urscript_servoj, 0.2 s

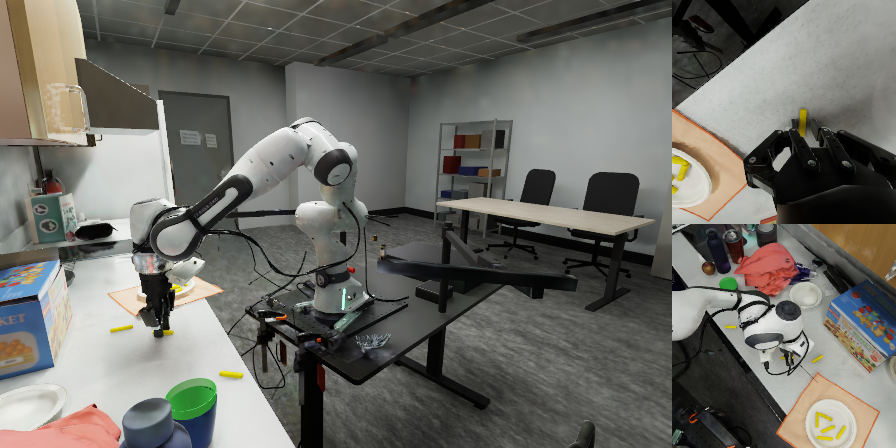R joints 56 39 -65 -121 47 129 7, 564 -64 150, 0 0 -100, 70 71 0, 31. Camera 811 850 612, -68 -70 -21, -71 70 0
servoj([0.9780, 0.6784, -1.1428, -2.1079, 0.8253, 2.2443, 0.1194])
rq_move(166)

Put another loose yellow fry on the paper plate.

rq_move(255)
